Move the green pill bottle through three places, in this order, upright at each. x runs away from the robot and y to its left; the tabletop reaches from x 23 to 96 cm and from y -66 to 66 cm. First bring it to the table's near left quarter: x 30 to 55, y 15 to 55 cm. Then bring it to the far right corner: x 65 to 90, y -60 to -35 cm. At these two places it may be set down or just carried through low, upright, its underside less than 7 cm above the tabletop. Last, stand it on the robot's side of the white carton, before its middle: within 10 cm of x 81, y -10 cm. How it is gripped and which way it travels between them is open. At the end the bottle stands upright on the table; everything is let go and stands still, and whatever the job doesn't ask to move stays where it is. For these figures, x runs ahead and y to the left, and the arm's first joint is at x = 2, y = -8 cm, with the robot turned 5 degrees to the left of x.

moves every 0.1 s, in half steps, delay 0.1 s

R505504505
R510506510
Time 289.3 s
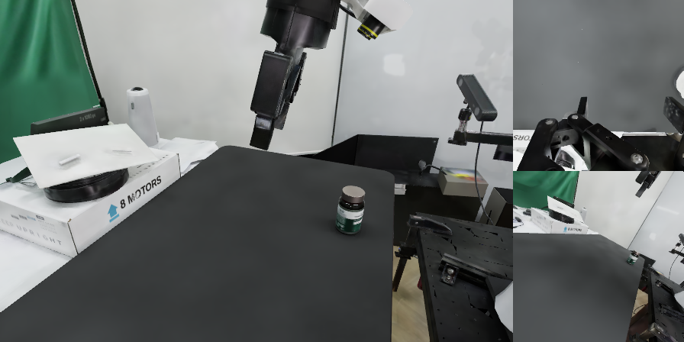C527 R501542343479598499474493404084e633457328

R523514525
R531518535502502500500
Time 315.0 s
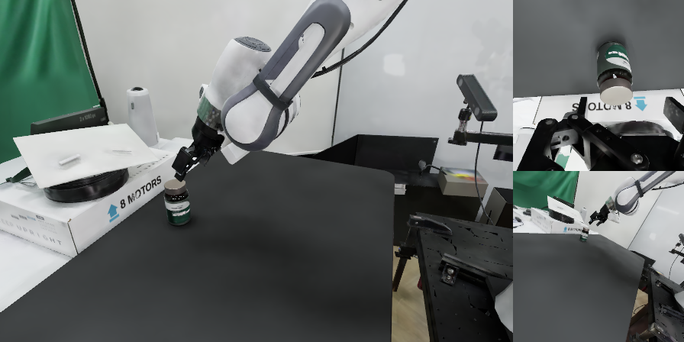C527 R457592417456587524454500411084e571477359

hold
hold
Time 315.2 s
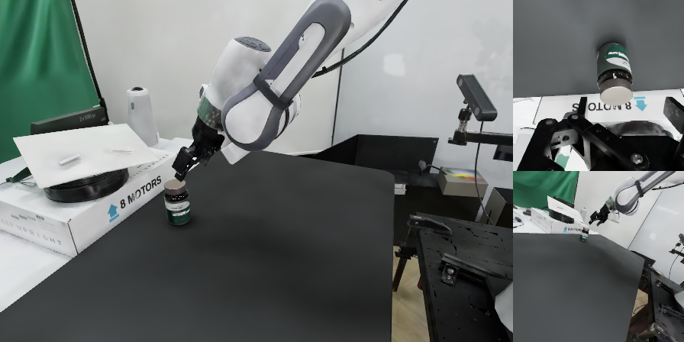C527 R457592417456587524454500411084e571477359

hold
hold
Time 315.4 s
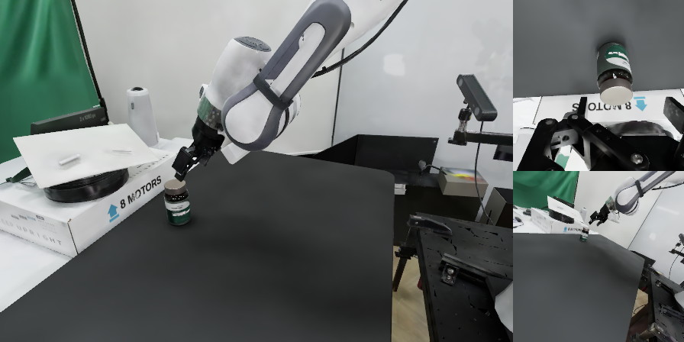C527 R457592417456587524454500411084e571477359

hold
hold
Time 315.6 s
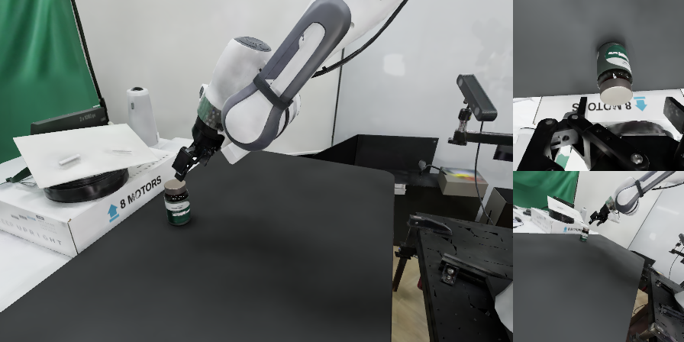C527 R457592417456587524454500411084e571477359

hold
hold
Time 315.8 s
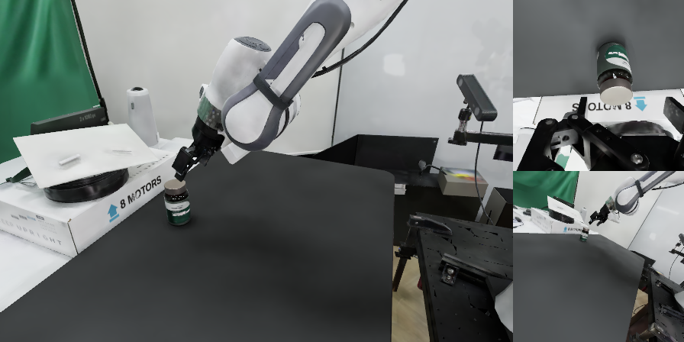C527 R457592417456587524454500411084e571477359

hold
hold
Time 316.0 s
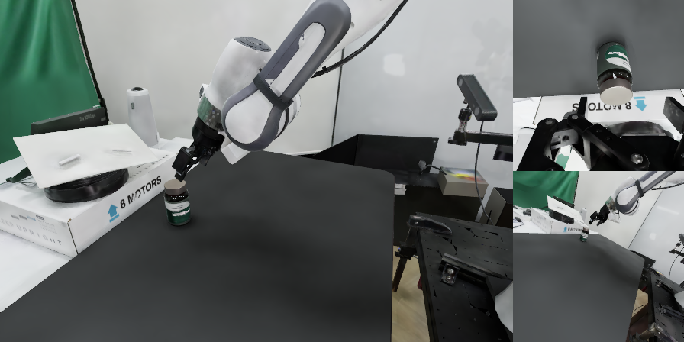C527 R457592417456587524454500411084e571477359

done
